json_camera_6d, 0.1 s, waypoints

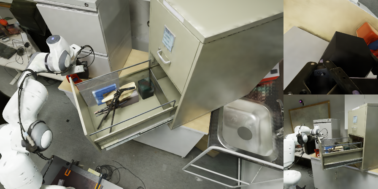R -417 -156 1131, 6 34 94, -98 18 -1, 59. Camera 1099, -1 -56 -83
{"arm": {"position": [-0.417, -0.156, 1.131], "rotation": [0.175, 0.921, -0.348, -0.983, 0.183, -0.008], "gripper": 0.059}}

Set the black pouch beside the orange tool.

{"arm": {"position": [-0.415, -0.139, 1.166], "rotation": [0.176, 0.943, -0.282, -0.982, 0.189, 0.021], "gripper": 0.021}}
